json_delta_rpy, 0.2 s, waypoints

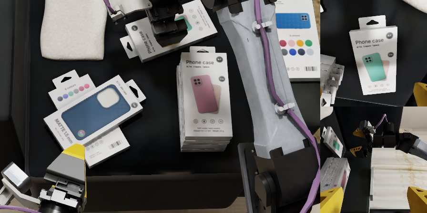R -277 334 223, 38 93 -1, -1 2 100, 67. L -113 644 122, 2 3 -100, -23 97 2, 92. Camera -276 10 1229, 13 37 -92, 99 -9 10

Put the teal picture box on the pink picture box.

{"right": {"position": {"x": 0.0, "y": 0.0, "z": 0.1}}, "left": {"position": {"x": -21.2, "y": -8.2, "z": -36.9}, "rotation": {"roll": 1.5, "pitch": 1.3, "yaw": 3.8}, "grip": 1.00}}
